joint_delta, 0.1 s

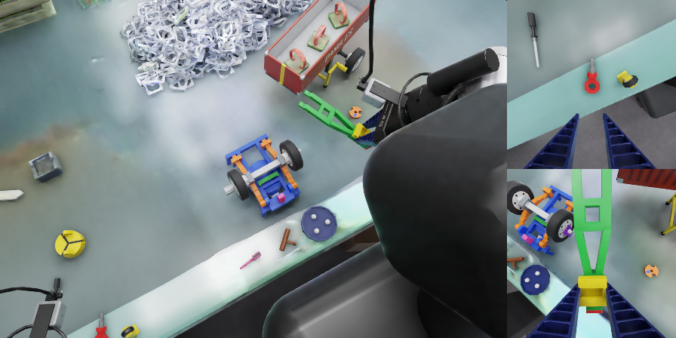R joints 3 -71 4 -137 -66 61 -83, 306 -228 160, 39 39 -83, 61 -79 -8, 33. L joints 37 66 27 -117 74 72 113, 188 472 107, 16 -8 -98, -43 -91 0, 34. Camera 92 151 918, 31 -17 -94, -48 -88 0

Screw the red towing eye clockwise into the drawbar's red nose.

R500502518503521479449467 L500500500500500500500501
